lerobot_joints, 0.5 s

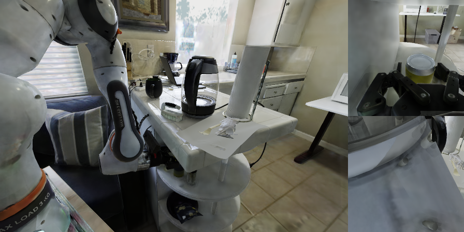R joints 27 48 -16 -145 -140 102 16, 496 -100 128, 86 -47 -21, -47 -88 1, 76. Camera 26 -379 579, 75 51 -42, 57 -82 2
{"j1.pos": 27.4, "j2.pos": 47.7, "j3.pos": -16.0, "j4.pos": -144.6, "j5.pos": -140.5, "j6.pos": 102.5, "j7.pos": 16.2, "grip.pos": 87}

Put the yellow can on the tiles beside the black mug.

{"j1.pos": 26.8, "j2.pos": 48.5, "j3.pos": -15.4, "j4.pos": -143.9, "j5.pos": -140.5, "j6.pos": 102.3, "j7.pos": 16.5, "grip.pos": 86}
